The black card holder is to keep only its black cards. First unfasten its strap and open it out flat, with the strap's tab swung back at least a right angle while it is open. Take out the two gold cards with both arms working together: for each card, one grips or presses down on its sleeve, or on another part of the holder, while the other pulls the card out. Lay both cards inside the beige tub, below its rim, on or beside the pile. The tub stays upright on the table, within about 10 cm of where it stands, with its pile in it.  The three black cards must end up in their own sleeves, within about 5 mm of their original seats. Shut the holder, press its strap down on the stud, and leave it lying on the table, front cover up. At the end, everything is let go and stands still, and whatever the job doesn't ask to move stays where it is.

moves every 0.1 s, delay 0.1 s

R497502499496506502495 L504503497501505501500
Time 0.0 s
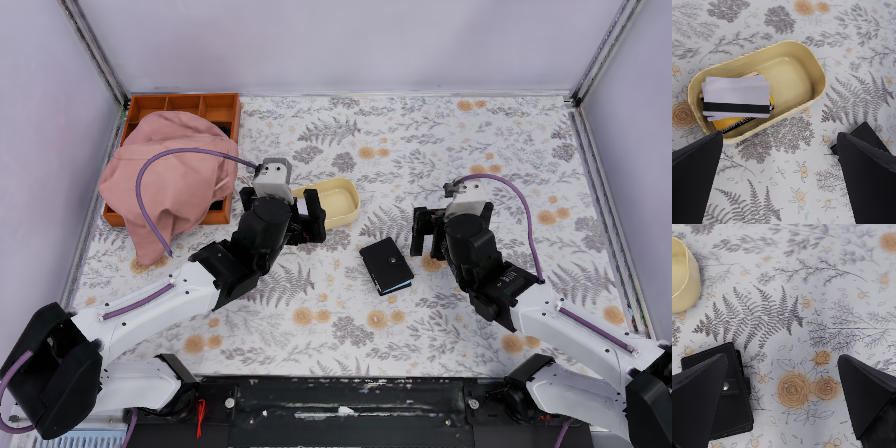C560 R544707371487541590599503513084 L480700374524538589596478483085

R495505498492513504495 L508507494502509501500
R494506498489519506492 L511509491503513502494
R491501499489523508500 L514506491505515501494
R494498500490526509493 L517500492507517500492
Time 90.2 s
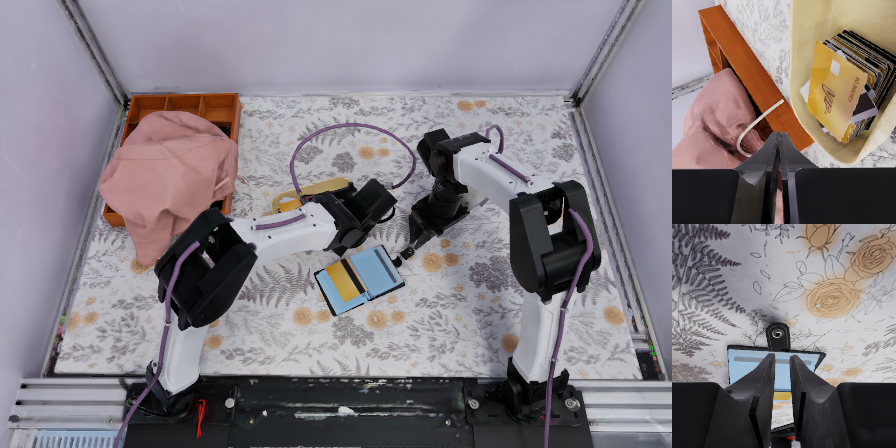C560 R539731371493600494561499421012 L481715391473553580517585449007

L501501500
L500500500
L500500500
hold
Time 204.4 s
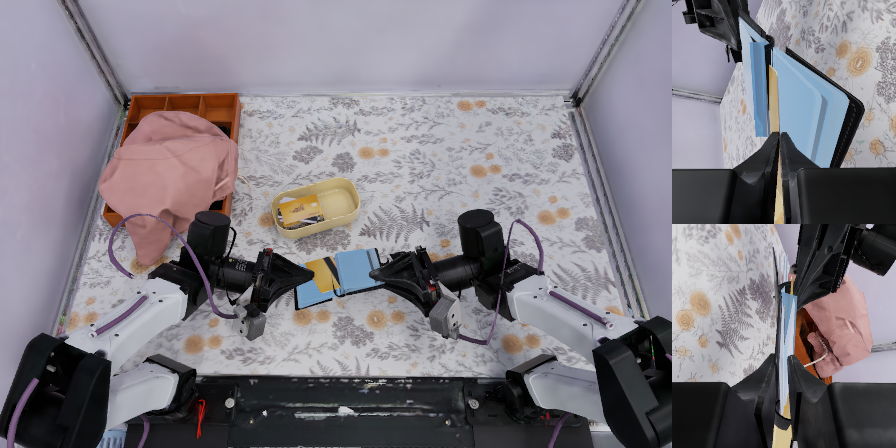C560 R512699335403512477480408533009 L487702339598517487479586453002

R495490486502492509491 L495481482505507486500
R496491486502493508491 L497483484504507488500
R496490486503493507492 L496482484505507489500
R496489486504493507492 L496483484505506489500
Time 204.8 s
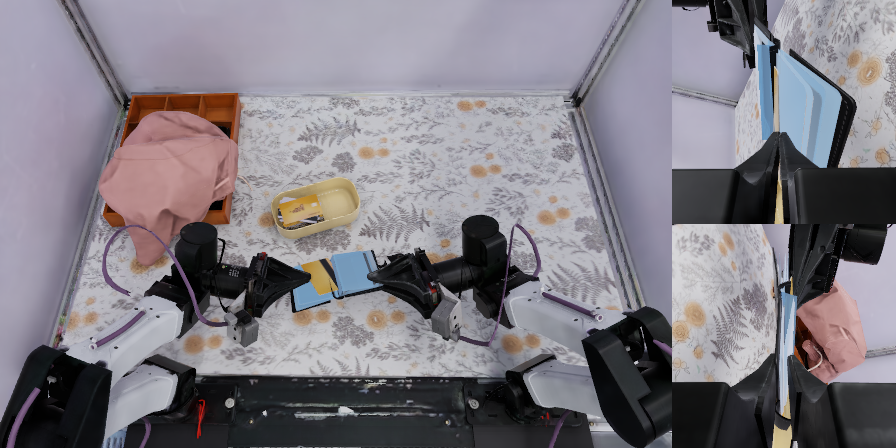C560 R511698334403507475484407534009 L485700338599509487486588454001

R497492487503493506491 L497486484505506491500
R497494486503493506492 L496488484505506492500
R497493487504493506492 L495487485505505492500
R497493487504494505492 L496488486505505494500
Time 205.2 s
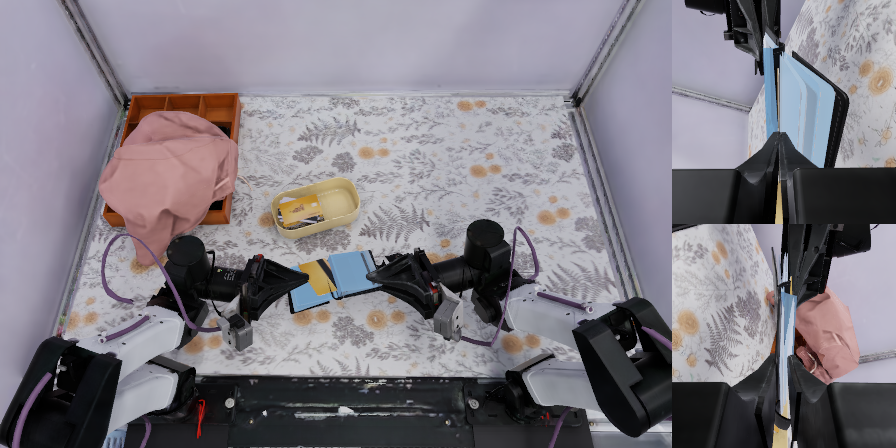C560 R510696333404503473487407533009 L485698336599502487492590456000

R497495488504494504492 L497490487505504495500
R498494488504495503492 L497490488505504497500
R498498489503495502492 L498494491504503498500
R498501490502496501492 L498497492
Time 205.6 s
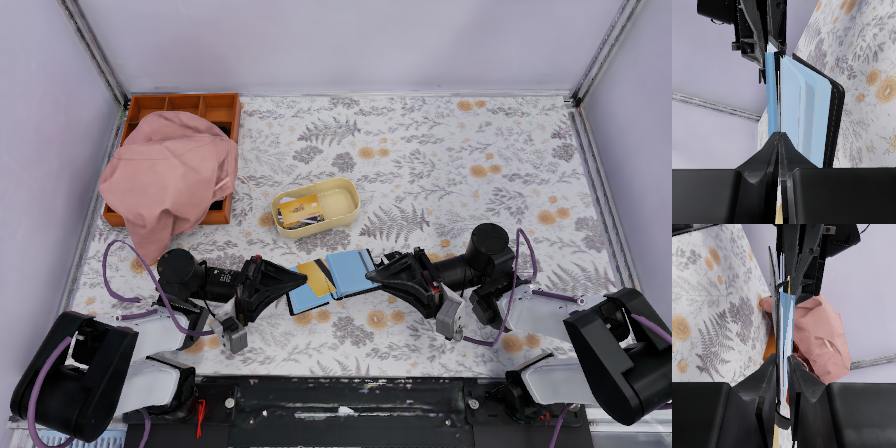C560 R510694333404501471490405531008 L484695334599498483495591460000

R498502491501497501492 L498499494
R498503491 L498501495
R498504492 L499502496
R499504492 L499502497
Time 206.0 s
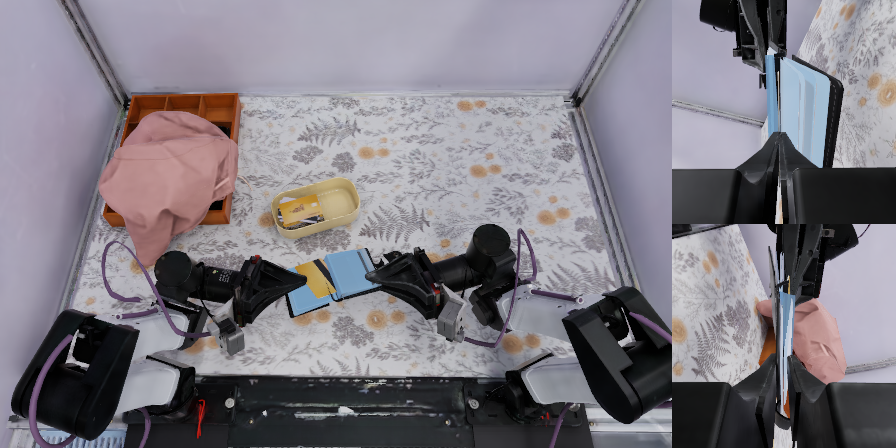C560 R510694332405500470490405529008 L484695334598498481494592461000

R499504493 L499502498
R499504493 L499503498
R499505493 L499503498
R499505493 L499503498
R499505493 L499503498
R498505493 L499503498
R499505493 L499503499
R499505493 L499503499
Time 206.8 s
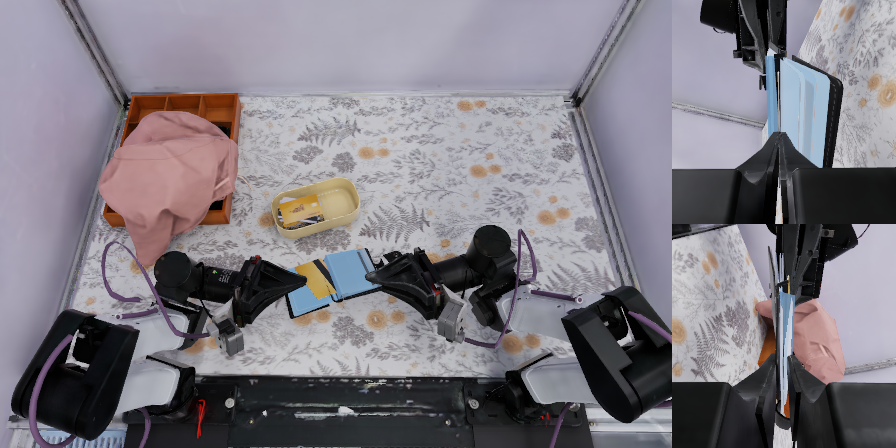C560 R510694332405500470491405529008 L484694333598498481494592462000

R501503497 L498503500
R502502500499500499492 L497503500
R503501502 L497502501
R505501503499501499492 L496503502498497500500
R506501504 L494504504498496500500
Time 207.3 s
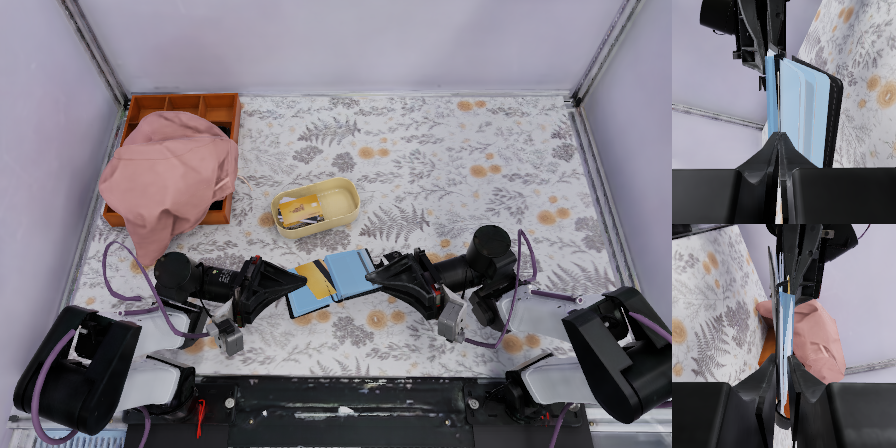C560 R510694332405500470490405529008 L484694333598498480494592462000

R506501503499502499492 L493505505497495500500
R507501504 L493506506497495501500
R508502505498503499492 L492506506496494501500
R509502505498503499492 L491507506495493501500
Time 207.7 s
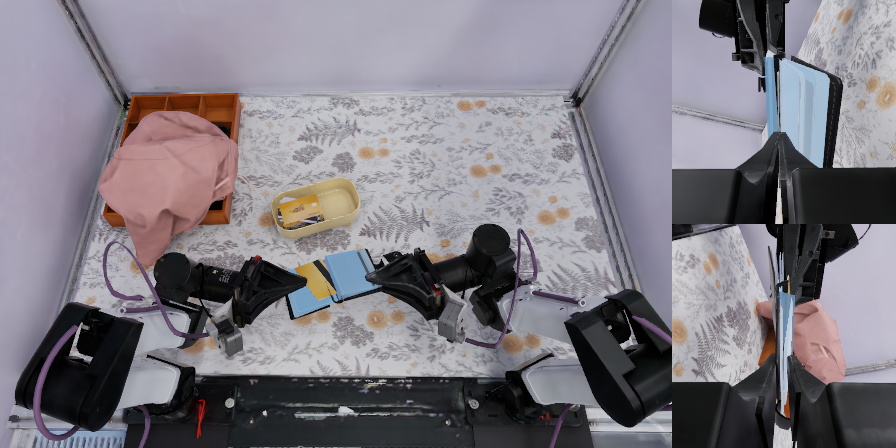C560 R510694332405501470490405529008 L484694333598498479493592462000

R509502506498503500492 L491507507495493501500
R510503506498503500492 L491508507495493501500
R510503506498503499492 L491508508495493501500
R510503506498504499492 L491508508495493501500
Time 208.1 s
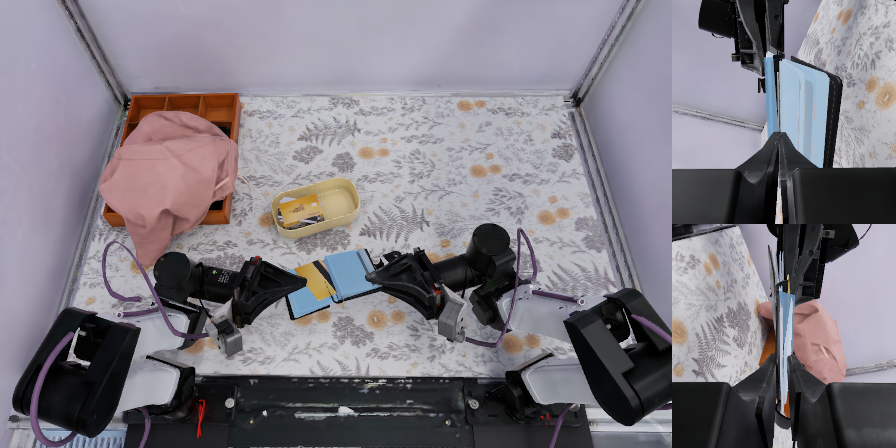C560 R510694332405501469490405529008 L484694333598499479493592462000

R510503505498504499492 L491508508495493501500
R510502506499504500492 L491507508495493501500
R510502506499504500492 L491507508495493501500
R510502506498504500492 L491507508495493501500
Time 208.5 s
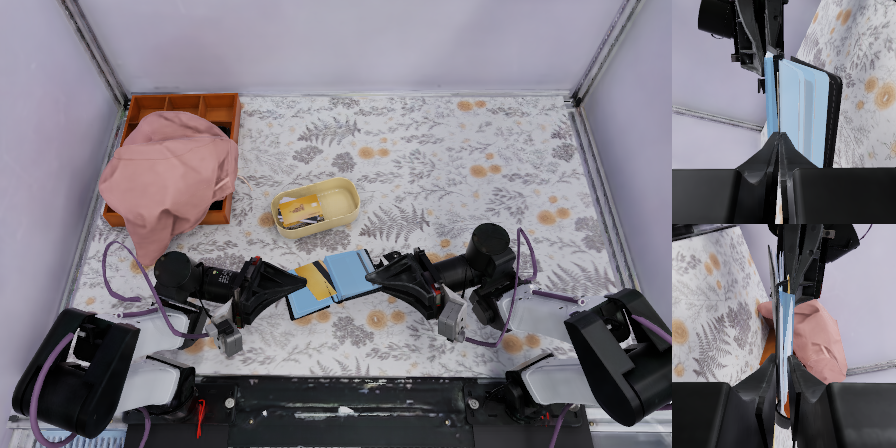C560 R510694332405501469490405529008 L484694333598499479493592462000

R510503506498504499492 L491508508495493501500
R510503506498504499492 L491508508495493501500
R510504506498504499492 L491508508495493500500
R510503506499504500492 L491508508495493500500
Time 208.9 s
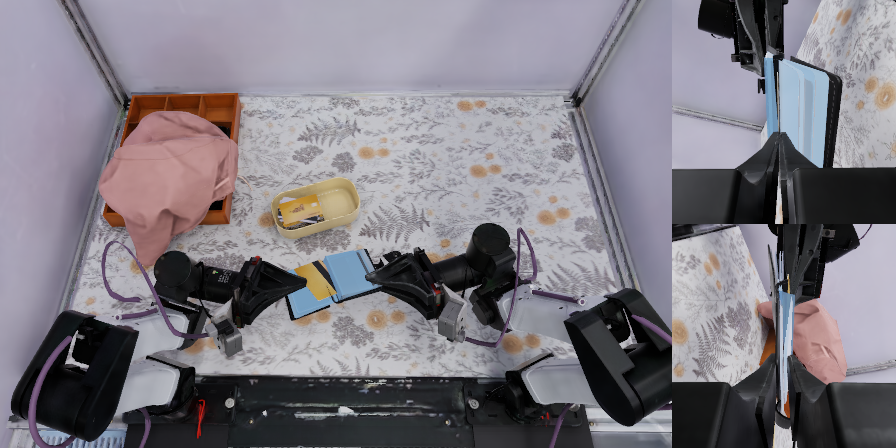C560 R510694332405501469490405529008 L484694333598499479493592462000

R510502506499503500492 L491508508495493500500
R510503505498503499492 L491507508495493500500
R510503505498503499492 L491507507495493501500
R509503504498503499492 L491507506495493501500
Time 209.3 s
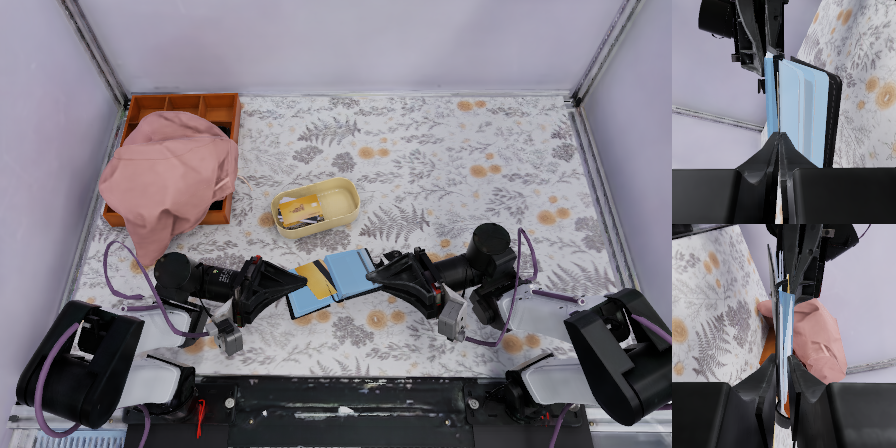C560 R510694332405501470490405529008 L484695333598498479493592462000

R509502504499503500492 L491507507495493501500
R509502504499503500492 L491507507495493501500
R509502504499503500492 L491507507496492501500
R509503504498503499492 L491508508495492501500
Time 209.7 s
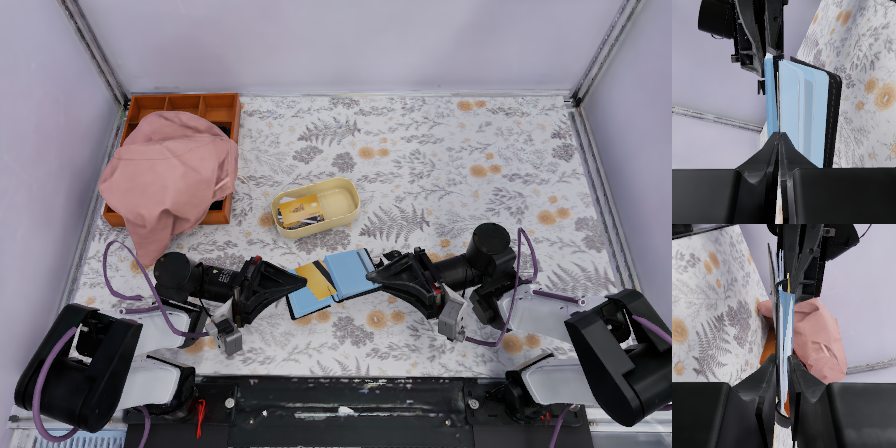C560 R510694332405501470490405529008 L484694333598499479493592462000

R509503504498503499492 L491508508495493501500
R510504505498503499492 L491509508495493501500
R510503505499503500492 L491509509495493500500
R509502505499503500492 L491508509495493500500
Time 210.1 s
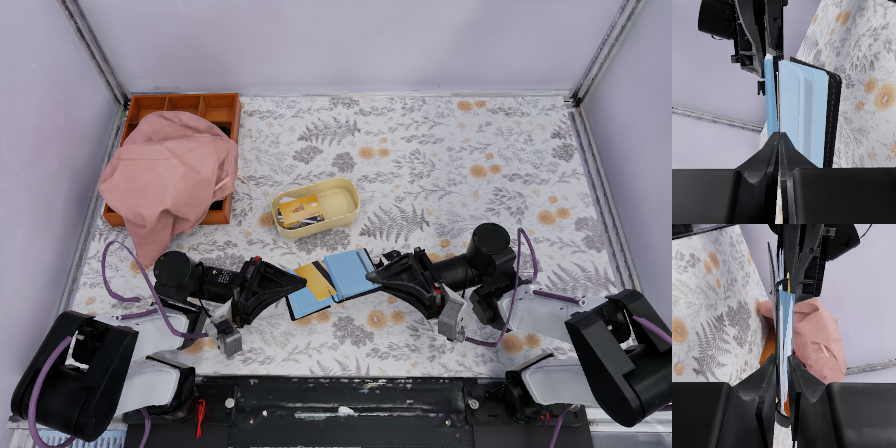C560 R510694332405501470490405529008 L484694332598499479493592462000

R513504509498505499492 L489507508494493501500
R515505511497506499492 L487506506493493501500
R517505513496507498492 L486505505492493502500
R519505515496508498492 L485505505492493502500
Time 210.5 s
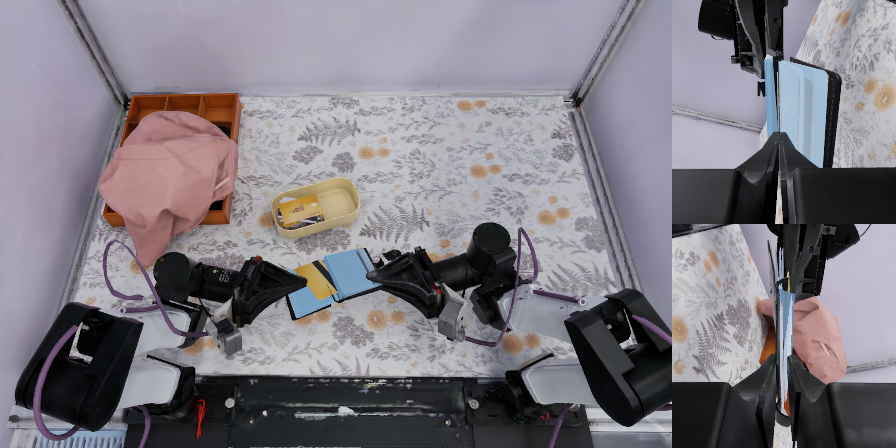C560 R511694332404501470490405530008 L484694333598499478493592461000

R518504514497508499492 L485505505493492502500
R519505513497508499492 L483507506493492502500
R520506512496508499492 L482509508491491502500
R522508513495509499492 L481512510490490502500
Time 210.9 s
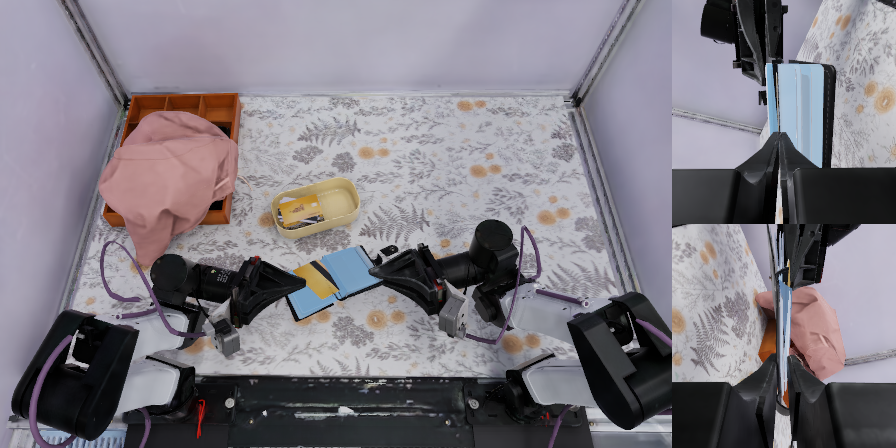C560 R512694335404501474491405530008 L484693332598499478493592461000

R522508512495508499492 L481513510490490502500
R520508510495508499492 L482512509490490502500
R516506505498505499492 L485513507490491502500
R504498491502497501492 L491514504488493501500
